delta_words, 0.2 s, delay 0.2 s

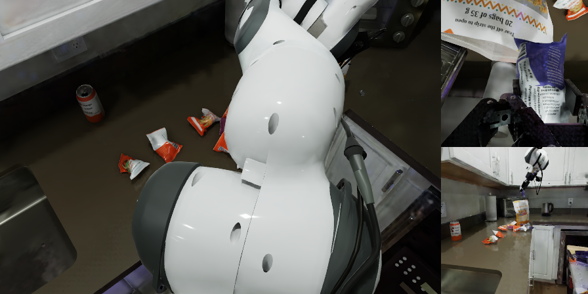R 170 565 689, -13 82 55, -88 16 -44, 50. Camera 911, 0 83 56, 100 0 0

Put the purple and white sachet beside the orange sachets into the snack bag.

R right 28 up 6 away 31 tipaway 7 cw 9 tipleft 6 close 40
